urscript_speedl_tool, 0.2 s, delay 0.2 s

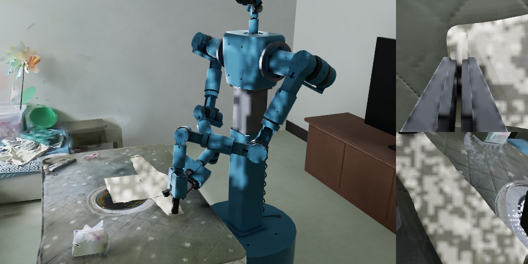R -86 810 1522, -55 31 -78, -82 -40 42, 72. L -90 825 1367, -9 97 -21, -28 18 94, 3. Base. Camera 877, 0 34 94, 100 0 0

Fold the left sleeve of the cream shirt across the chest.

speedl(in_tool([0.000, 0.000, 0.000, 0.00, 0.00, 0.00]), a=5) # right
rq_move(0) # right
speedl(in_tool([0.025, 0.013, -0.140, 0.60, -0.05, 0.08]), a=5) # left
rq_move(255) # left
set_base([0.000, 0.000, 0.00])
